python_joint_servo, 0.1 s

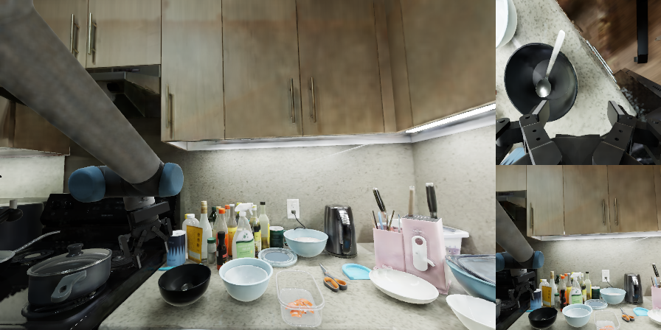R joints -153 -90 120 -129 -99 124, 380 302 172, 20 -7 -98, -97 13 -21, 70. Camera 62 -241 398, 85 53 7, 53 -85 -3
arm.servo_j([-2.672, -1.569, 2.097, -2.251, -1.719, 2.165])
arm.gripper.move(0.070)

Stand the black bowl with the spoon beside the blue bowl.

arm.servo_j([-2.670, -1.574, 2.092, -2.245, -1.720, 2.168])
